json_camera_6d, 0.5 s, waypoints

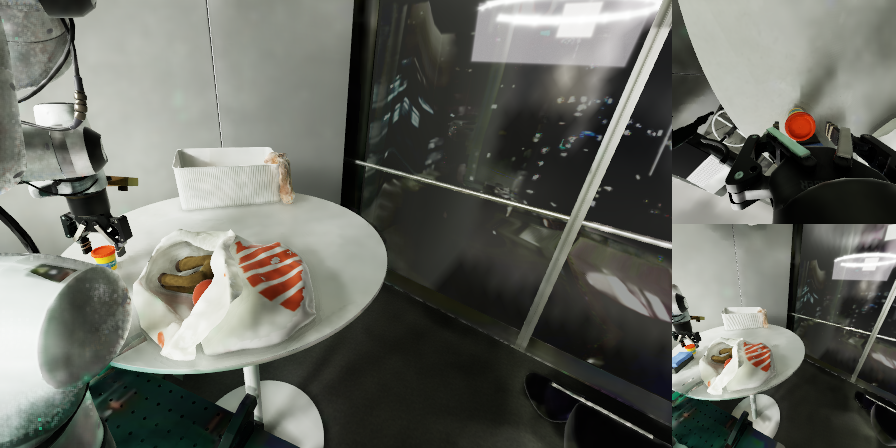R -570 73 769, -5 90 43, 100 7 -3, 82. Camera 488, 6 -89 -44
{"arm": {"position": [-0.570, 0.073, 0.769], "rotation": [0.057, -0.426, 0.903, 0.997, 0.071, -0.030], "gripper": 0.082}}

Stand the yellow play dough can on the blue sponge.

{"arm": {"position": [-0.573, 0.079, 0.774], "rotation": [0.059, -0.442, 0.895, 0.996, 0.087, -0.023], "gripper": 0.082}}
